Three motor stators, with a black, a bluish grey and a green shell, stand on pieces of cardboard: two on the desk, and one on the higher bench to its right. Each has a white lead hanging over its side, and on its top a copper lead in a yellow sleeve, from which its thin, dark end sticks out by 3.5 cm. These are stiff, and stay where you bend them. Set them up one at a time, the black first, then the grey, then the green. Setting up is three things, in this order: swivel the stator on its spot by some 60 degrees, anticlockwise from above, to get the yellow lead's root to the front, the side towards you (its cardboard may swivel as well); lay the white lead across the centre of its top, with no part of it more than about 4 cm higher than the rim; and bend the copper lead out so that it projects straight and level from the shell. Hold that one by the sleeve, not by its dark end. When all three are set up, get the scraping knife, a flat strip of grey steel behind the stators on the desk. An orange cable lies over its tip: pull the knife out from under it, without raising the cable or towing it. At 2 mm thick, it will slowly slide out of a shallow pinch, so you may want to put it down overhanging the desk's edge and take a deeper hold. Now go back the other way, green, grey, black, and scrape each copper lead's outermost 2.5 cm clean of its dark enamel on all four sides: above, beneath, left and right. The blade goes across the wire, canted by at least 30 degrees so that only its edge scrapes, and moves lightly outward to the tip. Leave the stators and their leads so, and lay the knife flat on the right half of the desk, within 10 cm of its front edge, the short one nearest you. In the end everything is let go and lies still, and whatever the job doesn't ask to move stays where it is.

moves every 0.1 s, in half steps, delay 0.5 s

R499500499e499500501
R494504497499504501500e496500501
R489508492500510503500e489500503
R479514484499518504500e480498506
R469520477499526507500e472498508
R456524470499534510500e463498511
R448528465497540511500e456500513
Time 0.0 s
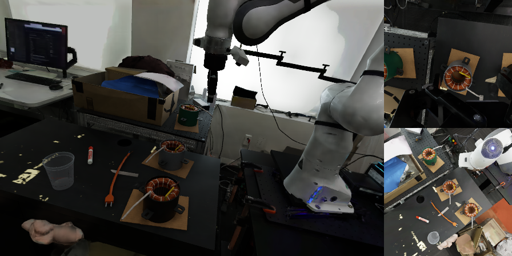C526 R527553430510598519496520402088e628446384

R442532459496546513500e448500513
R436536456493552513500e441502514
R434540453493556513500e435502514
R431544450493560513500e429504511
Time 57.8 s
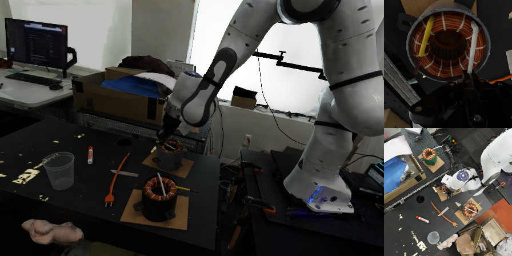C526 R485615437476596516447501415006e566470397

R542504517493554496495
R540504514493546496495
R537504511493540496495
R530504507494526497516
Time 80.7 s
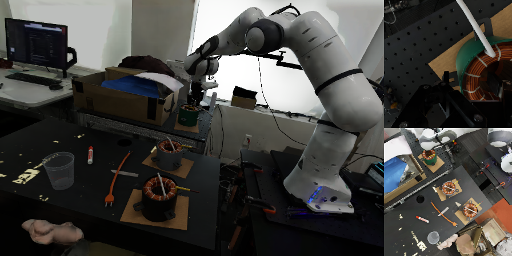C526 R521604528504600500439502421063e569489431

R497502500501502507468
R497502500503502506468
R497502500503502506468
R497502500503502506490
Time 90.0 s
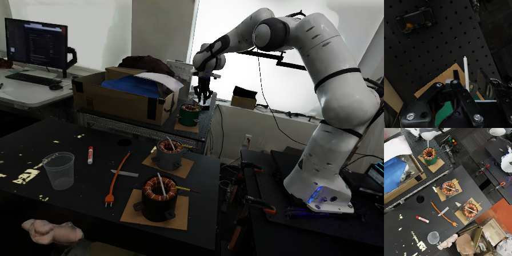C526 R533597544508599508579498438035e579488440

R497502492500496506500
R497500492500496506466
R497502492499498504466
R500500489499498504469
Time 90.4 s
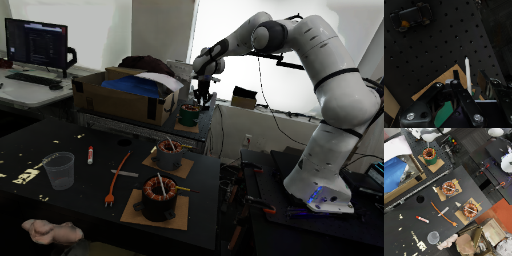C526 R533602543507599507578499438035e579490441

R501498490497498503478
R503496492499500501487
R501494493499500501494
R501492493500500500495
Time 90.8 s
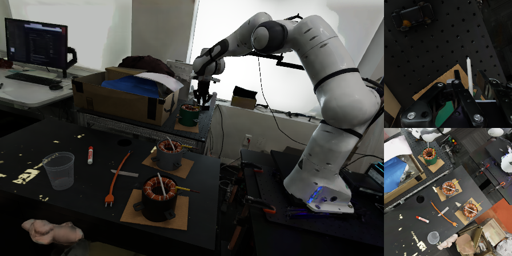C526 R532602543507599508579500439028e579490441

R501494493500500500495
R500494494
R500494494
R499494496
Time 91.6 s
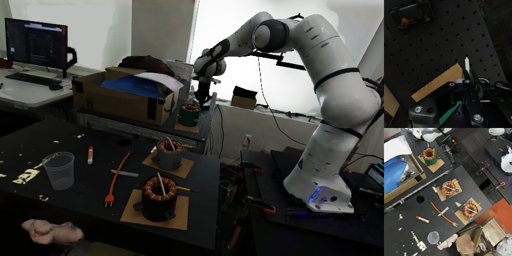C526 R533603543505600507579501439006e580489441

R516472490513536487495
R517464486517544483495
R516460482518550479495
R513458476517552477495
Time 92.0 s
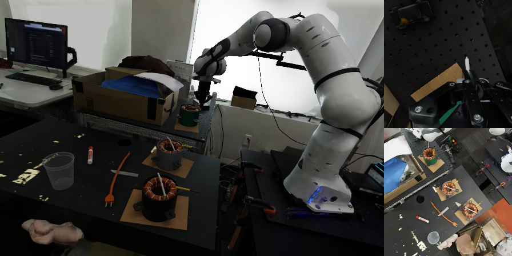C526 R533602542505600507579501439006e580488441

R511458472517554477495
R507460470514556477495
R504464470513556479495
R499470470511556480495
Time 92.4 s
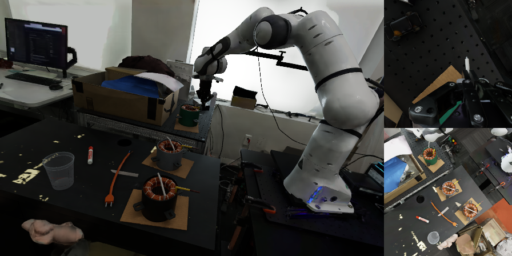C526 R536599541511599510568500427006e579486438

R493474473510556482495
R490478479510558484495
R484480484509558486495
R480486489508558489495
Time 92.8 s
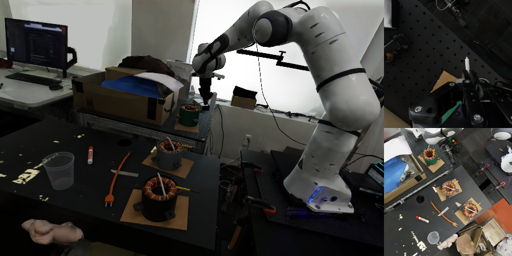C526 R539594536523597511547499412006e575483432

R476494493508558492495
R477502494508560494495
R477506494507560493495
R476508496507560493495
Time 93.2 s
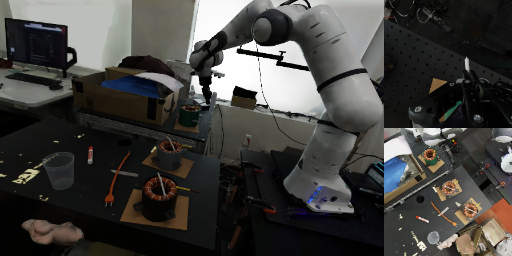C526 R541591529532595504521497402006e573482429

R475508497507560493495
R472508497507558493495
R470510499507558493495
R466510500507558493495
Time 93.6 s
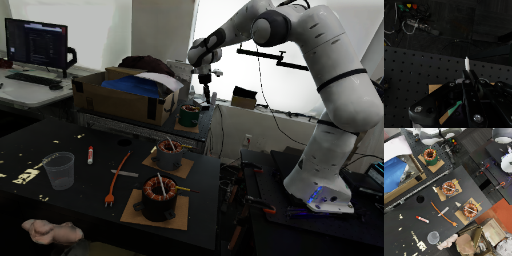C526 R541589524534594494493497400006e572483429

R466510500507560493495
R463510503507560493495
R462510504507560493495
R460512506506560492495
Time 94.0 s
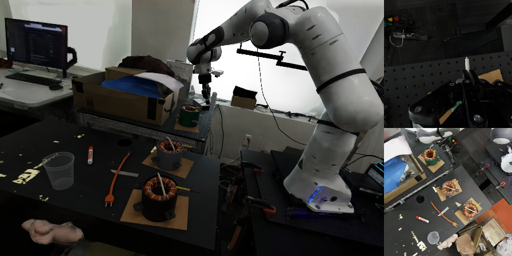C526 R540588519531594484464496407006e572484430

R459512507506558492495
R459512510506558492495
R458514511506558492495
R456514513506560492495
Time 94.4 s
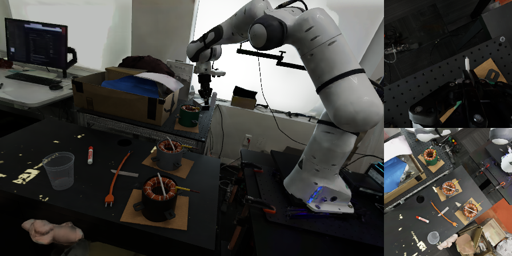C526 R537588515526593475439496421006e571485430

R455514514506560492495
R455514517506560492495
R455514517506558492495
R456514518504558493495
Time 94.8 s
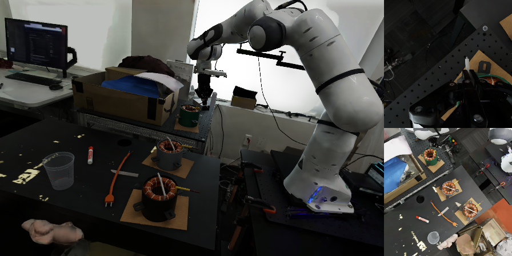C526 R534588512519593468419496441006e571486431

R456516518504558493495
R456516521504560493495
R455516523506560492495
R456518524506560492495
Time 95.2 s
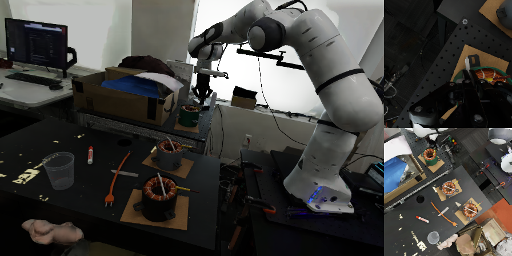C526 R529588510509593464406497467006e572486431

R458518525506560492495
R459522524507560493495
R459528524508560492495
R459536521510560490495
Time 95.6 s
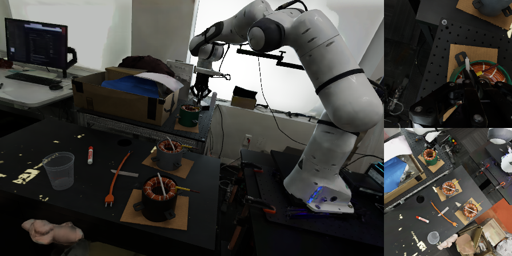C526 R524587510499592461400497495006e572486432

R456546518510560490495
R460550520510558490495
R462552521510554490495
R470544524508546492495
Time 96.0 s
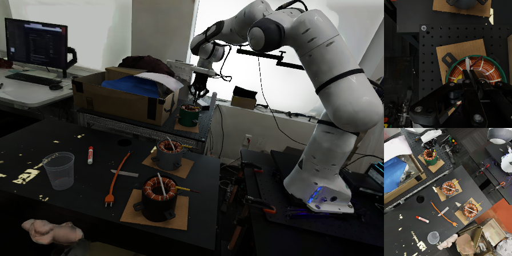C526 R519587511489592462403498524006e572486431

R476536527508538492495
R484528524507526493516
R490524521507516493516
R493524518506510494514
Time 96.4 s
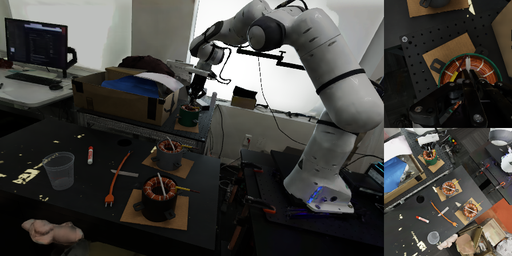C526 R514590512481593467413500550006e570485429

R499522516504506493506
R501510516508506489500
R503500517511506486500
R504482513516504482500
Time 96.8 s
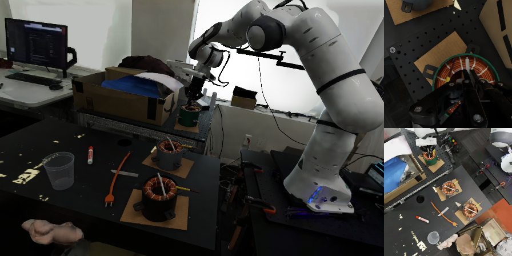C526 R511592513477593472422500563011e569485428

R508470511520504477500
R524460504520510475505
R538454499521516473505
R550460493516520476500
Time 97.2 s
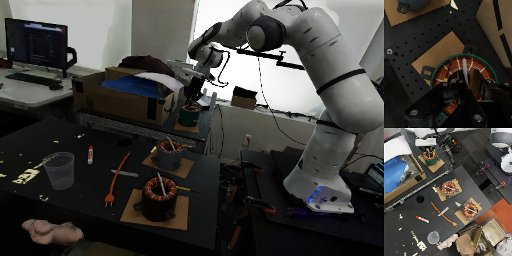C526 R510592513477594474424499565022e569485427

R551470492511520480500
R548480492510518484500
R541486496509516486500
R534490497509512486500
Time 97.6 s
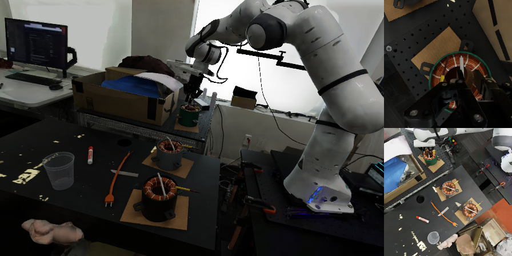C526 R510588515483597482426500568025e567483423

R528490497507510487500
R527488499507510487500
R525488500507510487500
R524486501508510489500
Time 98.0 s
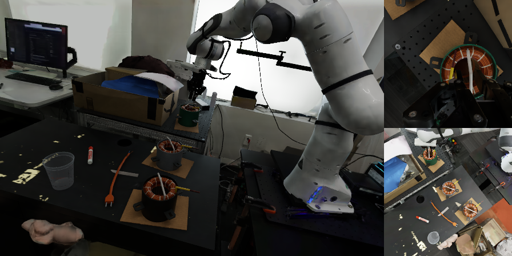C526 R515583513488598487433501574027e568478417

R518490504507506490500
R513492504506502492500
R510494507506500492500
R508494508506500492500
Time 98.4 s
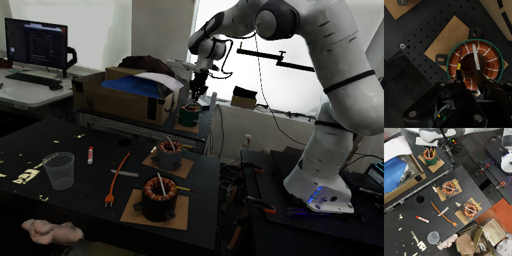C526 R518582512490599489438502578027e568475414

R508494508506500492500
R508494508506500492500
R504494507506500494500
R503496506
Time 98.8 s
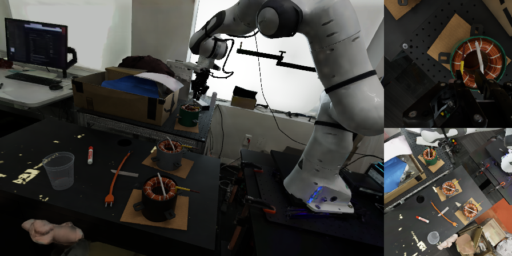C526 R520581511491599490440502580027e569474413

R501498504
hold
hold
hold
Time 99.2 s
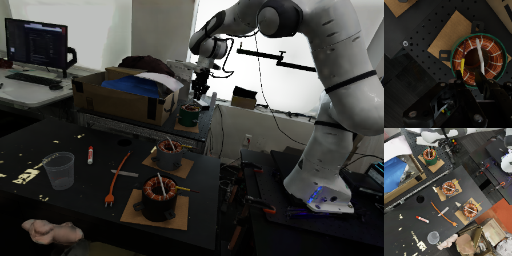C526 R521581512493599491440503580027e569474412

hold
hold
R499514496500504500500
R497528494501508501500
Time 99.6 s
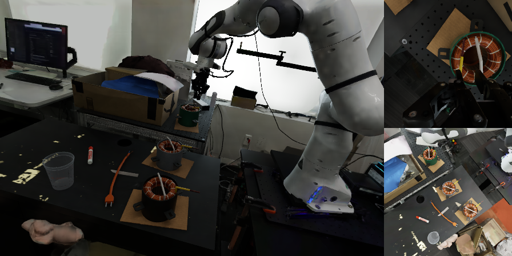C526 R521581512494600493440502580027e569474412

R496544493501512501500
R493558490501512501500
R489560492500510503500
R486562494501508504500
R486556500501506504500
R486550503499504504500
R484542504
R484534507
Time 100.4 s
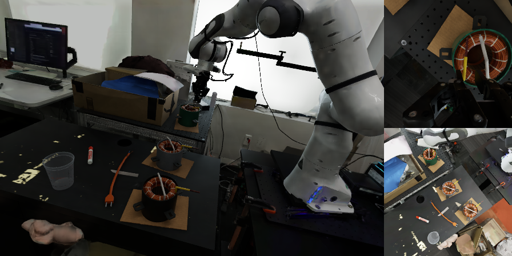C526 R522585511495600494444502583027e568474411

R486526508
R486520511
R486516511
R486514511
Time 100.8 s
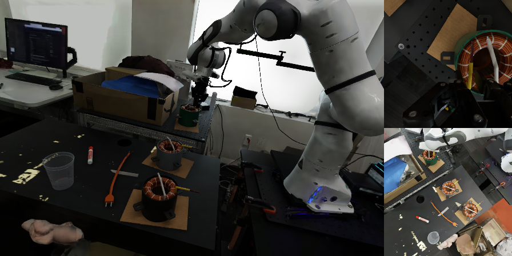C526 R522592509495600495446502584027e566476411

R486514511500502506474
R486514511500502506474
R489512511500500503477
R492510508500498503486
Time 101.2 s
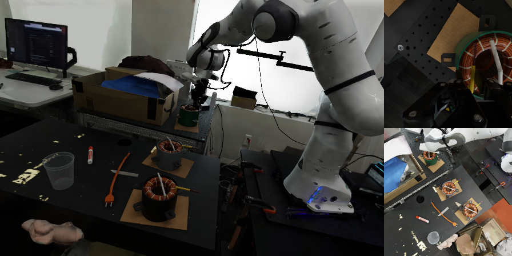C526 R522594509495600495446502584027e565477412

R497508500497498500495
R497508500497498500495
R497508500497498500495
R497508500
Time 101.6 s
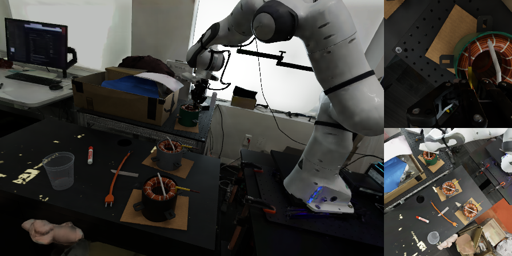C526 R521594510493600495447501585011e565477412

R497508500
R497508500
R497508500
R499508499497490500495
R500508494496482499495
R501508493493472499495
R503506492490464499495
R506506489487454499495
R508504489486448497495
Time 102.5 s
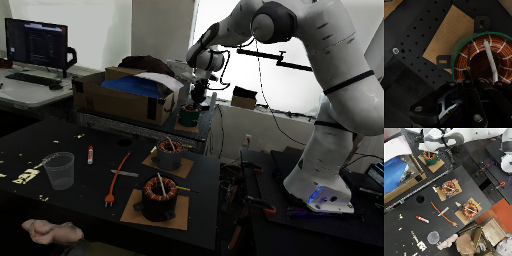C526 R520595511492600495447500585006e565478413

R510504487484444496495
R511504489484442493495
R513504490487442490495
R513504490489440489495
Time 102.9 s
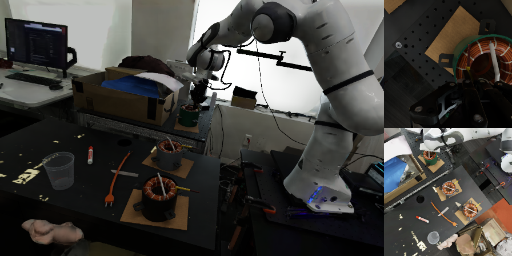C526 R521595510492599491437502578006e566478414

R514506492492440486495
R516506493494440486495
R516506493496440484495
R517506494499440484495
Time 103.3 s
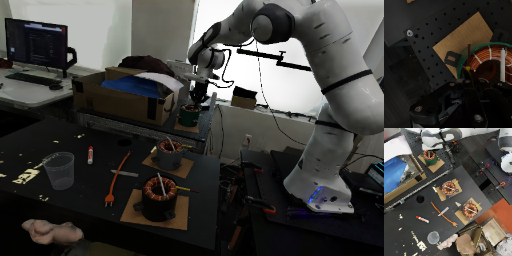C526 R522594508495598483420506559006e567479418

R517504497499440484495
R517504497500440486495
R518504499500440486495
R517504500501440487495
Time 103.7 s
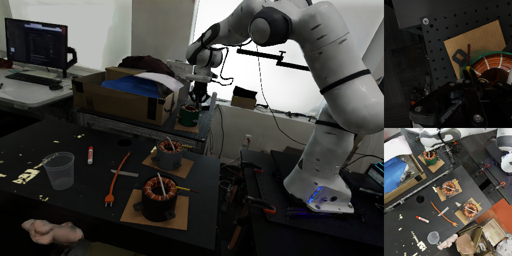C526 R524594507503598479406511534006e567480420

R518504501503440489495
R517504503503440489495
R517504503506440492495
R517504506507440493495
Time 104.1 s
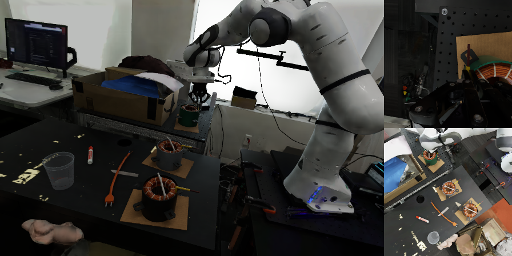C526 R526594507513597481401514506006e566481420

R516504507508438497495
R516504507510438499495
R516504510510438501495
R516504510511438503495
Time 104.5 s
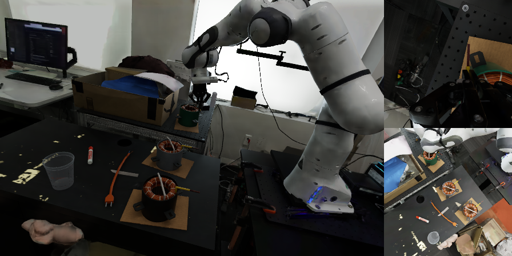C526 R529595507521597485404518478006e566481419

R514504511511438506495
R513506513511440506495
R511504514510440507495
R511504514508440508495
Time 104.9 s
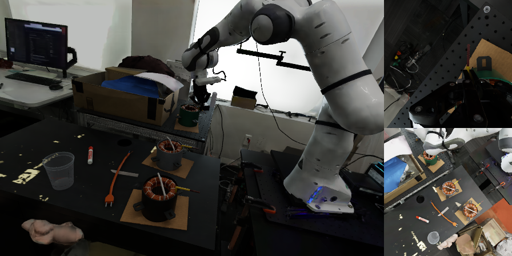C526 R531595508526596492414519452006e566479417

R510504516507438510495
R510504516504438510495
R507502516503438508495
R507502516501440507495
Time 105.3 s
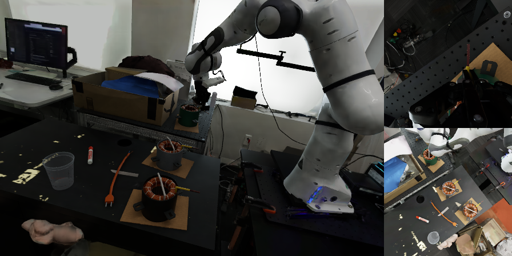C526 R532595509524597502431518430006e569475415

R506500514500444506495
R506498514501446504495
R504498513500454503495
R504498510501462501495
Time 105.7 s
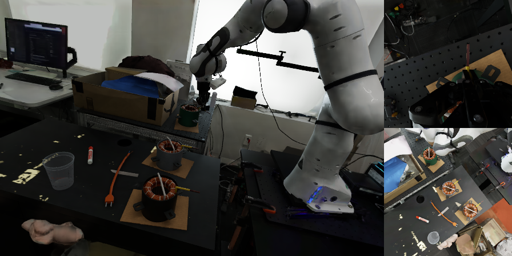C526 R534596511518598508453516413006e572472415

R503496508503474500521
R503496506504482499521
R503496503506488500520
R504494501504492499511
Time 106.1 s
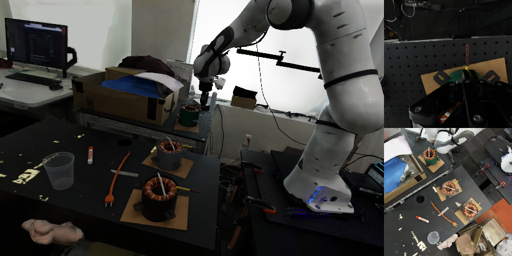C526 R534596513512599509476512404006e576470418

R507482499504494499500
R507472496503494497500
R504448493
R503428489
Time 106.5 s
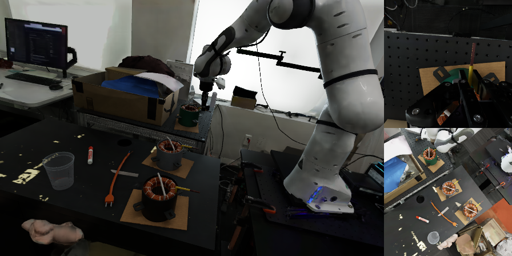C526 R534596514510599510487511401020e577470419

R503404486501498496508
R506390480499500493508
R507388482499502493506
R510394484497502492500
